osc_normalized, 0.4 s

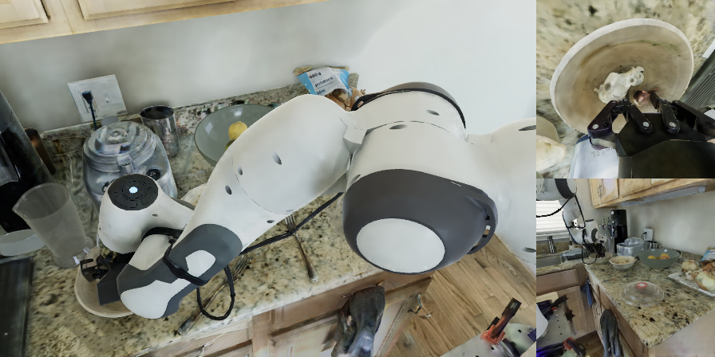R 551 557 31, 29 27 -92, -5 96 27, 51. Camera 19 450 741, 65 -31 -69, -43 -90 0

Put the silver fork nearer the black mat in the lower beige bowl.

[-0.049, -0.045, 0.283, 0.000, 0.000, 0.000, -0.15]
